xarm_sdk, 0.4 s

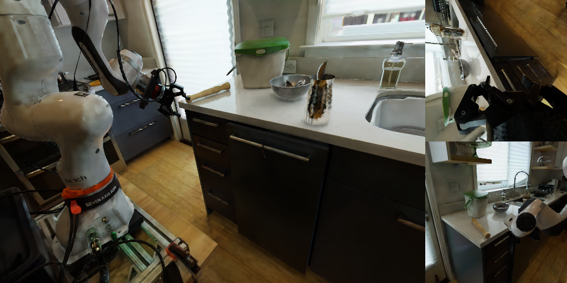R 470 136 40, 49 -62 -62, -43 45 -78, 89. Camera -81 -571 368, 60 62 -50, 66 -74 -13
arm.set_servo_cartesian([470.5, 135.9, 40.1, -128.2, -2.8, -139.5])
arm.set_gripper_position(850)

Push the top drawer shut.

finish()
